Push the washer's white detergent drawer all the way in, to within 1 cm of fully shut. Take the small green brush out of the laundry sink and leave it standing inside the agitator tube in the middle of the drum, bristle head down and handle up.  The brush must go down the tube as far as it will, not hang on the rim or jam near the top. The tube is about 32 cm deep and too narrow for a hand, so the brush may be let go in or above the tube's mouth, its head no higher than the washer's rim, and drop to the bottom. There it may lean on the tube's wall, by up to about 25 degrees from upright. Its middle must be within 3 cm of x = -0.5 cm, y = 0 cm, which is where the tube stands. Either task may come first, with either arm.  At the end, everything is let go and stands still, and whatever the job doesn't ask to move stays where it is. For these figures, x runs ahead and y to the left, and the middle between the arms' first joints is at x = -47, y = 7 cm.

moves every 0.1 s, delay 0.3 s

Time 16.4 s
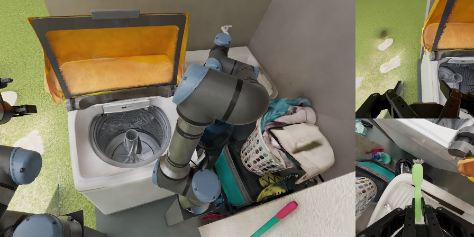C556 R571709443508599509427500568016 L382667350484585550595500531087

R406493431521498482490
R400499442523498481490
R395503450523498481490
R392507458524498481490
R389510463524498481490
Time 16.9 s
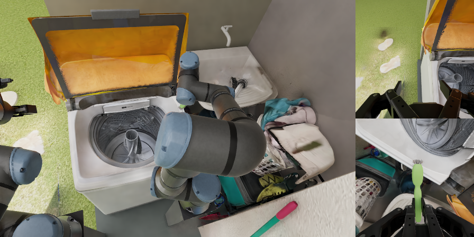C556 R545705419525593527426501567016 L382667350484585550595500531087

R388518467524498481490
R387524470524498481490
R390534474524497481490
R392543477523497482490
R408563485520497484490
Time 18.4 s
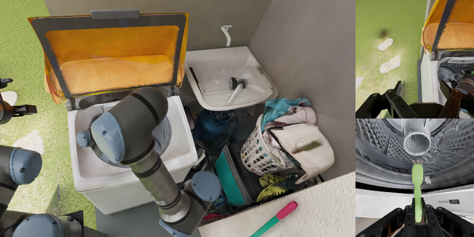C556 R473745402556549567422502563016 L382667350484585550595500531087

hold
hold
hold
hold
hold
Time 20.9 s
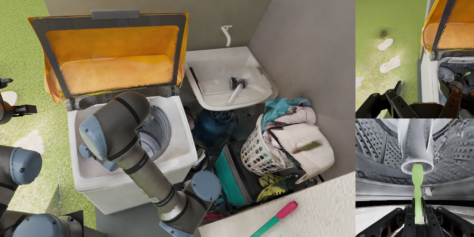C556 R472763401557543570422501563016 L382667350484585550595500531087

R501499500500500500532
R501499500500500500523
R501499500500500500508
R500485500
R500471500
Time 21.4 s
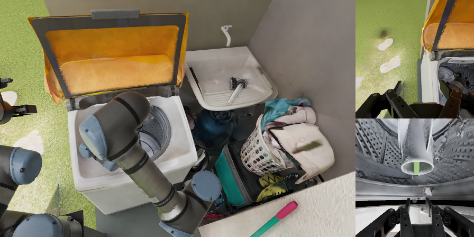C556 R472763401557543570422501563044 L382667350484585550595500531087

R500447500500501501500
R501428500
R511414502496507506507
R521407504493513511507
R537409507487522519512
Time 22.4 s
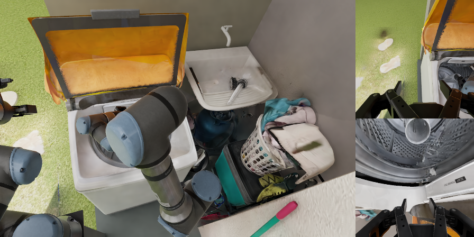C556 R480730403560557556433498574057 L382667350484585550595500531087

R542453506486526524506
R532463505489520519505
R520476503493513512500
R511485502496508507500
R505492501498504504500
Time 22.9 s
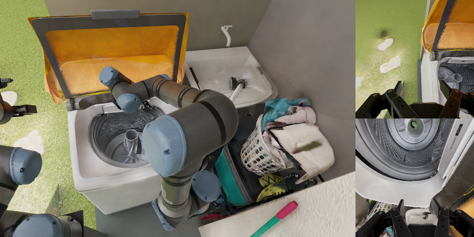C556 R497711406551583521464498593068 L382667350484585550595500531087

R502496501499502502500
R501498501
hold
hold
hold
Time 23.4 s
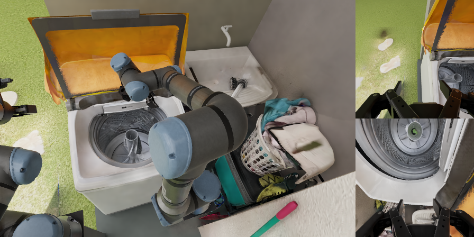C556 R501707406546588513473500596070 L382667350484585550595500531087

hold
hold
hold
hold
hold
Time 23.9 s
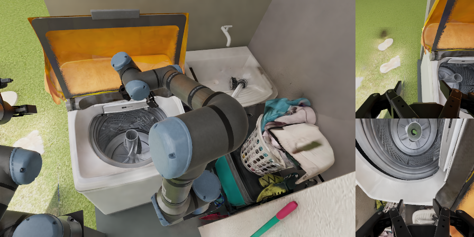C556 R501706407545588513473500596070 L382667350484585550595500531087

hold
hold
hold
hold
hold
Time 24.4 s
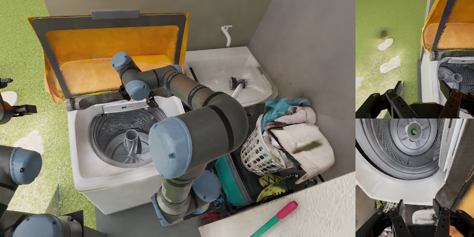C556 R501706407545588513473500596070 L382667350484585550595500531087

hold
hold
hold
hold
hold
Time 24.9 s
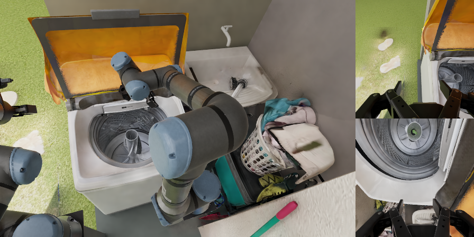C556 R501706407545588513473500596070 L382667350484585550595500531087

done
